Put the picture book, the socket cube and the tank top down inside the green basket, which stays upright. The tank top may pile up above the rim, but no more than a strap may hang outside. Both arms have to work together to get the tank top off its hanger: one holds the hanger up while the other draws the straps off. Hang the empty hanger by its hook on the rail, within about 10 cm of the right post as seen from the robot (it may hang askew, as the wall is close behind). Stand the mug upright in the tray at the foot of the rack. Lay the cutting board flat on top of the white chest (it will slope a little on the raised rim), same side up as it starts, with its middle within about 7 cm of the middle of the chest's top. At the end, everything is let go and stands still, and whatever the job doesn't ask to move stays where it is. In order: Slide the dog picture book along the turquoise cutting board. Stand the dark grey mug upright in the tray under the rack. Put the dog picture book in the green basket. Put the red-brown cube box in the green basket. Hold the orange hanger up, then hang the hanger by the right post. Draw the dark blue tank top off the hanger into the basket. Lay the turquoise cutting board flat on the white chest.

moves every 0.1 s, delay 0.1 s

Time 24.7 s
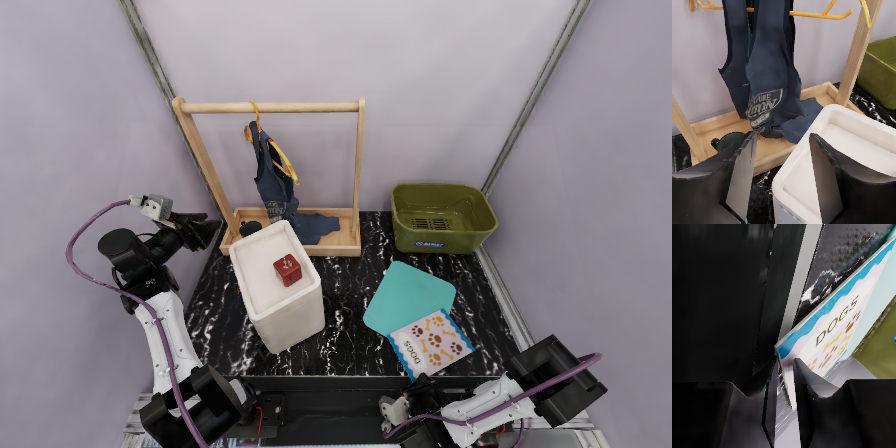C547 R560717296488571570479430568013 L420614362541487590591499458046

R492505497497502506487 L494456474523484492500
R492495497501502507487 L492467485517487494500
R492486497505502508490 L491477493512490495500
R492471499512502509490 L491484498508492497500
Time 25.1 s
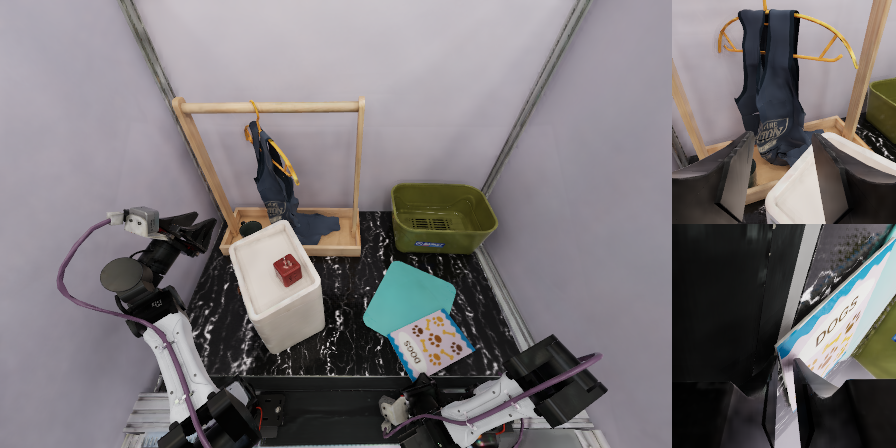C547 R560716296488570570479429567013 L421605356533472590594500466048

R490457502517502510490 L491489499507493497500
R489459505517502510490 L491491499506493498500
R491454513518502509489 L491491499506493499500
R493449519518501507490 L492492499505494499500
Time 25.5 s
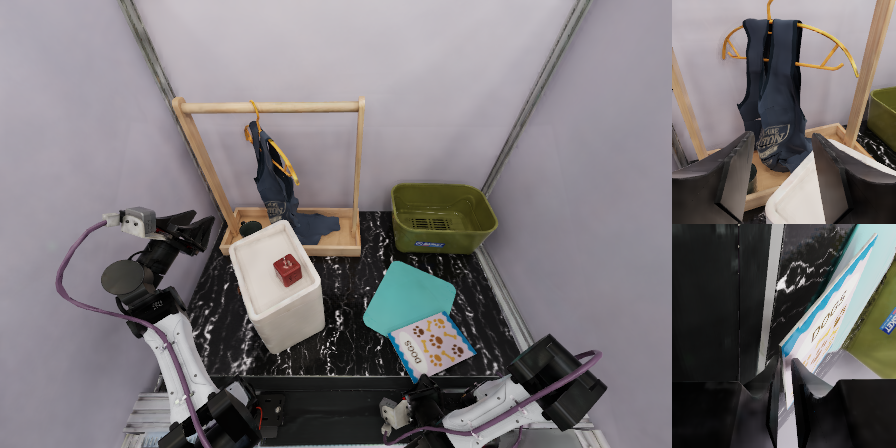C547 R558710295486564576485423562009 L420605356531470590595499468048

R492445520519499506491 L494492498504495500500
R490439524517498506492 L497495498503497500500
R490437527516497504493 L498497499
R490437528515497502494
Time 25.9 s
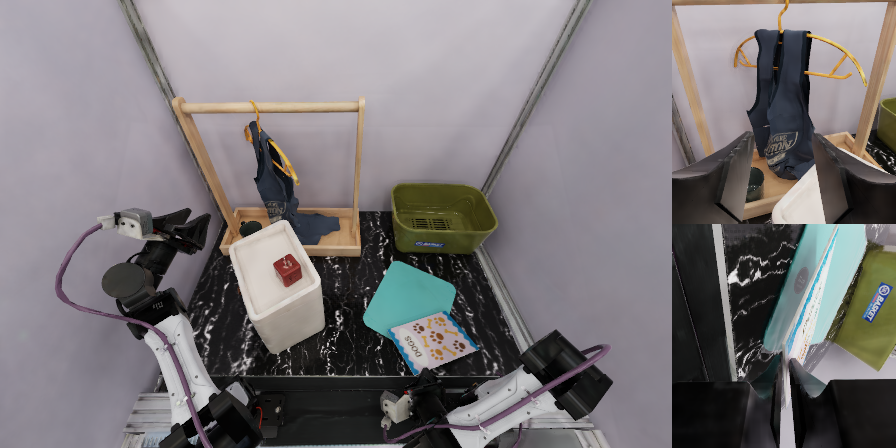C547 R557700298484559580493419558006 L418602356527466590596500472049

R490435530517494499494
R489435532519492497494 L500502501
R490434534520491497495 L500502501
R489432534521491498495 L500502501
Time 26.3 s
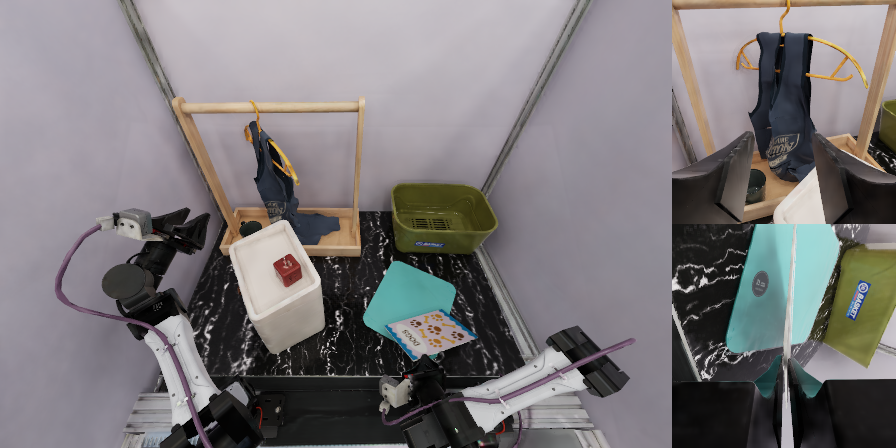C547 R556688305482556581494417556004 L418602356526466590596501472049

R487430534522491498496 L500502501
R488441527521493498496 L500502501
R490440527522494499496 L500502501
R492438528522495499496 L501502501
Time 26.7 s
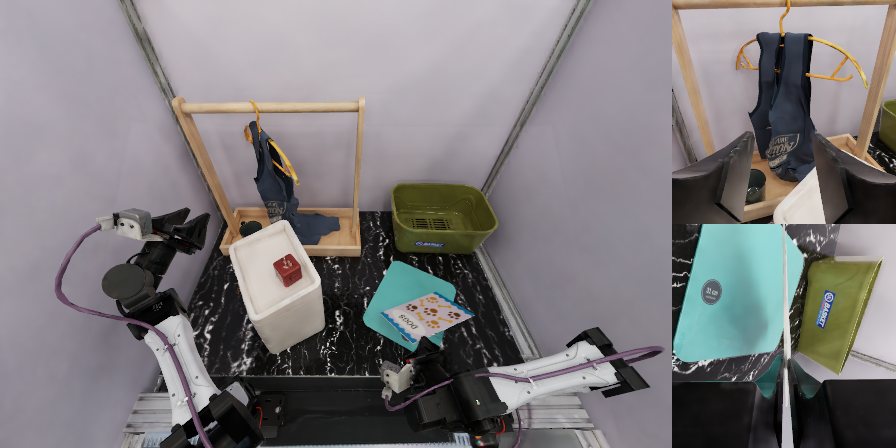C547 R553677311475549583491413549004 L418602356526466590596500472049

R494445523519497500496 L500502501
R499440526520499502496 L501502501
R501438526520499502496 L501502501
R501446523518501502496
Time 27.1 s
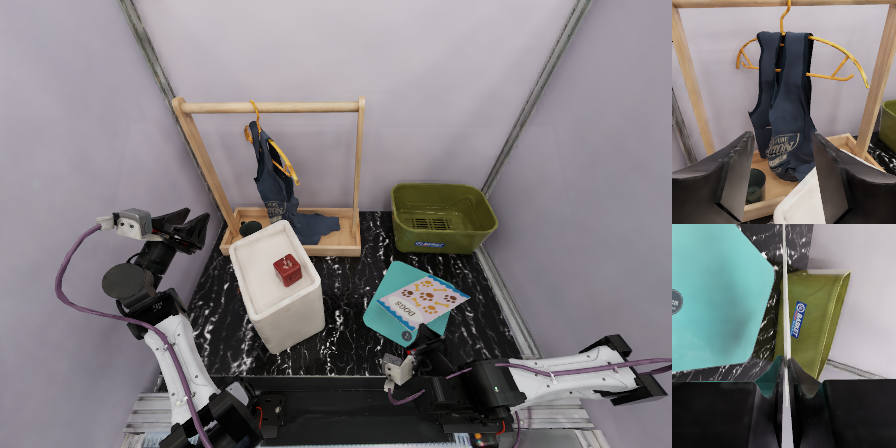C547 R552667317469541586489409540004 L418602356526466590596500472049

R507445524517502502496
R509447523516502501496
R511449523515502501496
R513452521514502502496
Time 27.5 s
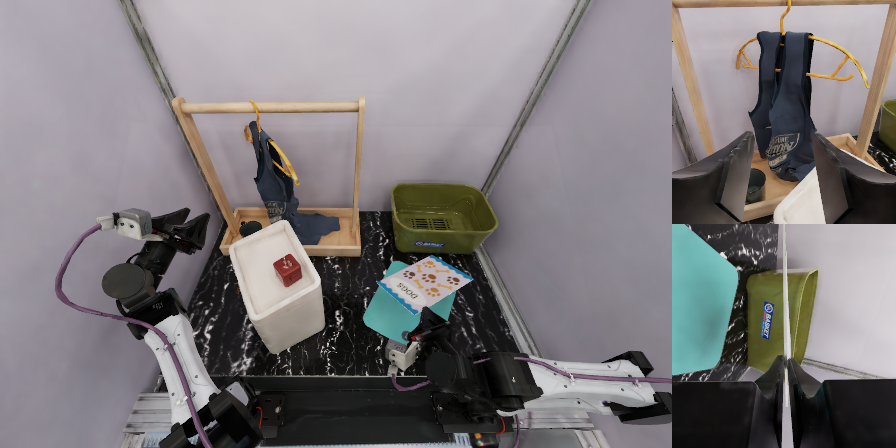C547 R554656324469531590492405530004 L418602356526466590596500472049

R510458517512501502496
R508462514511500503496
R508466512510501503496
R507469510509501503496
